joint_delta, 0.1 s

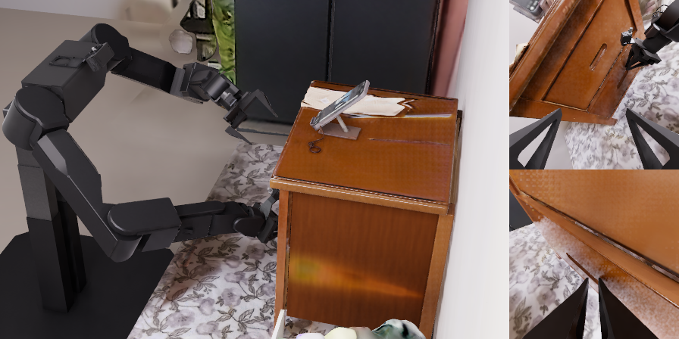R joints -60 29 83 -75 -69 -6 16, 708 -54 215, 65 57 -51, 66 -75 -1, 14. L joints 42 -40 -39 117 25 -13 -58, 598 132 397, 82 -39 -42, -57 -51 -64, 99. Torso joints 168. Base. Camera 1041 -1727 1509, -20 81 -55, 97 24 0

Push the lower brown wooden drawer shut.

R502503500486504479502501 L500500500500500500500501 B500500500
